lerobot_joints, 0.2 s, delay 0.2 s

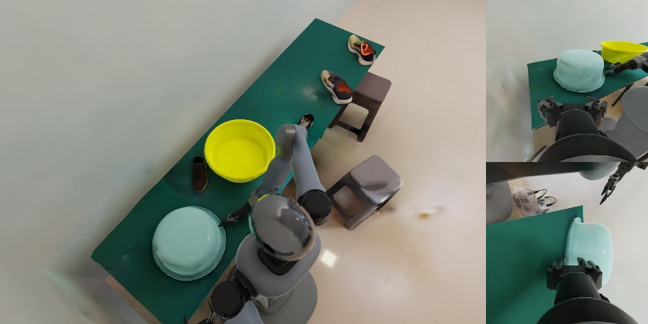R joints -157 -53 54 107 -24 -14 44, 300 16 25, 24 90 -35, 10 34 94, 40. L joints 161 -85 -71 -131 -33 -18 37, 92 334 124, 78 -21 -59, -27 -96 -1, 103. Camera -35 185 1388, 34 -33 -88, -69 -72 0
{"right_j1.pos": -156.8, "right_j2.pos": -53.2, "right_j3.pos": 53.8, "right_j4.pos": 107.0, "right_j5.pos": -24.3, "right_j6.pos": -13.8, "right_j7.pos": 43.8, "right_grip.pos": 39, "left_j1.pos": 160.9, "left_j2.pos": -84.6, "left_j3.pos": -71.3, "left_j4.pos": -131.1, "left_j5.pos": -32.6, "left_j6.pos": -18.0, "left_j7.pos": 36.7, "left_grip.pos": 100}

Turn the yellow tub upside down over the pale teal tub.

{"right_j1.pos": -134.6, "right_j2.pos": -43.8, "right_j3.pos": 41.3, "right_j4.pos": 118.8, "right_j5.pos": -24.6, "right_j6.pos": -5.3, "right_j7.pos": 38.6, "right_grip.pos": 40, "left_j1.pos": 160.9, "left_j2.pos": -84.6, "left_j3.pos": -71.3, "left_j4.pos": -131.1, "left_j5.pos": -32.6, "left_j6.pos": -18.0, "left_j7.pos": 36.7, "left_grip.pos": 100}
